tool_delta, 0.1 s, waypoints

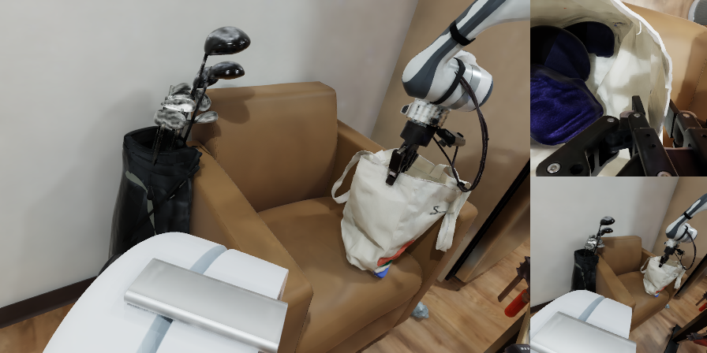R 412 447 707, -21 96 -21, -71 -30 -64, 22. Camera 536, 7 56 83, 99 -12 0

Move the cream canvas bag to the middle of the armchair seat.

R501504490500500500478
